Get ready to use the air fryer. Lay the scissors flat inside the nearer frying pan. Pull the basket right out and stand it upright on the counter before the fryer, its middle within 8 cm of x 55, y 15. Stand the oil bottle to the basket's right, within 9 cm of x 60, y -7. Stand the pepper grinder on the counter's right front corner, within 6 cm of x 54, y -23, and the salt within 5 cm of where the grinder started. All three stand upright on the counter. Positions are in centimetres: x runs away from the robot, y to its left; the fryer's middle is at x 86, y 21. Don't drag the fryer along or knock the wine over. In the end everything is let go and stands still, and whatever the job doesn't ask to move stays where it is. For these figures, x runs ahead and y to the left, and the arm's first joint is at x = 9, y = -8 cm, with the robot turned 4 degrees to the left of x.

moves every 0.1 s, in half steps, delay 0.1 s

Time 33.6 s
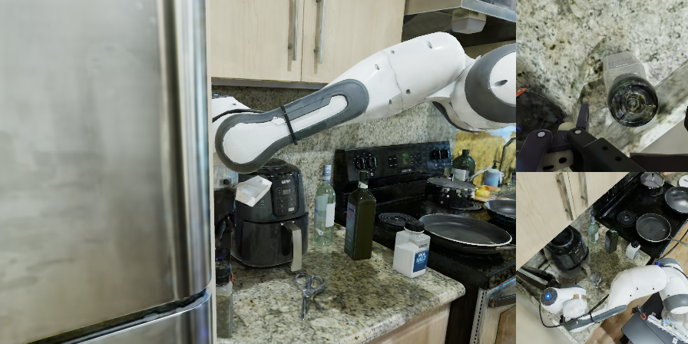C513 R479588407502600500472500404087e592497375

R496558501
R496552501
R496542501
R499528502502502506492
R499516502504502505492
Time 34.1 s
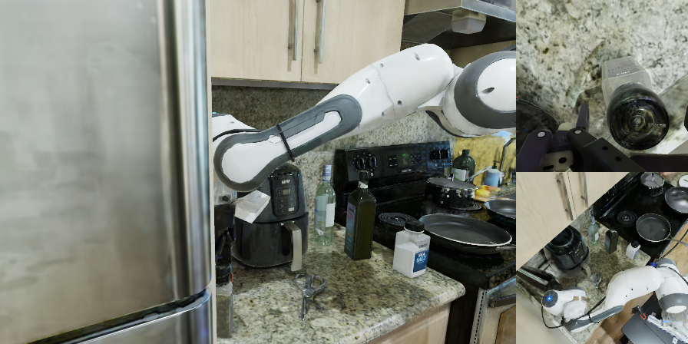C513 R479597407503600499473500404087e590499376

R499510504504504505489
R499506504504504505500
R499506504504504505460
R499506504504504505460
R499506504504504505460
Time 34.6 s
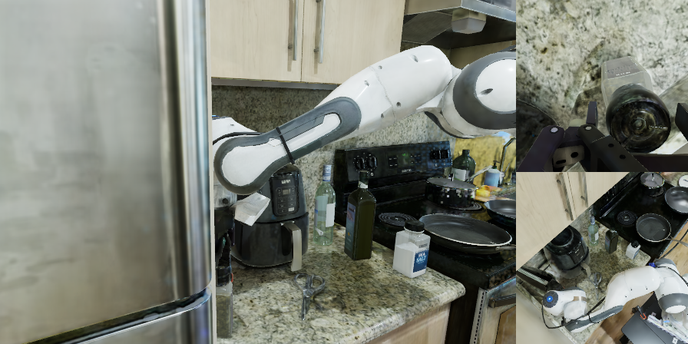C513 R478598407502600499473500404065e590499377

R503506503503504503460
R505502503502504501460
R506502500502502499460
R506502500500502500460
R506502500500502500460
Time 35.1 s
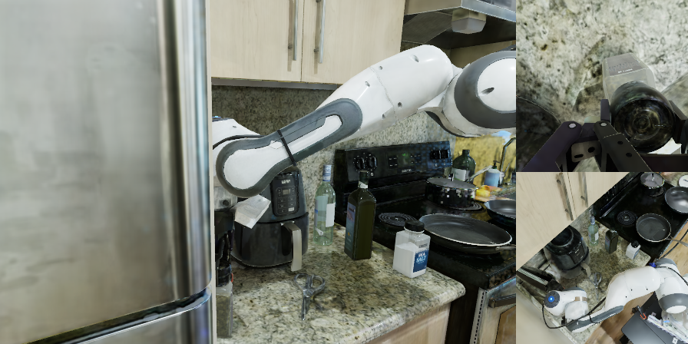C513 R478598407501600500472500404053e590499376

R506502500
R504502501
R504502501
hold
R502486499
R501470498
R501456498
